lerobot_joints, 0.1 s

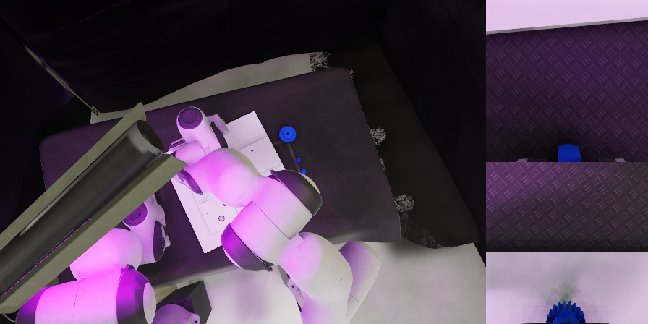R joints 35 34 -12 -118 13 150 51, 545 -31 50, 0 -1 -100, 13 -99 1, 15. L joints -10 15 0 -162 0 177 123, 348 187 31, 0 0 -100, -100 -4 0, 28. Camera 194 -61 1257, 20 -7 -98, -32 -95 0
{"right_j1.pos": 35.1, "right_j2.pos": 34.2, "right_j3.pos": -12.5, "right_j4.pos": -117.7, "right_j5.pos": 13.0, "right_j6.pos": 150.2, "right_j7.pos": 51.0, "right_grip.pos": 19, "left_j1.pos": -10.5, "left_j2.pos": 15.4, "left_j3.pos": -0.2, "left_j4.pos": -161.7, "left_j5.pos": -0.1, "left_j6.pos": 177.2, "left_j7.pos": 122.9, "left_grip.pos": 36}

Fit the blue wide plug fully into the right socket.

{"right_j1.pos": 34.7, "right_j2.pos": 34.2, "right_j3.pos": -12.0, "right_j4.pos": -117.5, "right_j5.pos": 13.3, "right_j6.pos": 150.2, "right_j7.pos": 50.5, "right_grip.pos": 0, "left_j1.pos": -11.2, "left_j2.pos": 16.2, "left_j3.pos": 0.5, "left_j4.pos": -161.2, "left_j5.pos": 0.3, "left_j6.pos": 177.4, "left_j7.pos": 121.8, "left_grip.pos": 35}
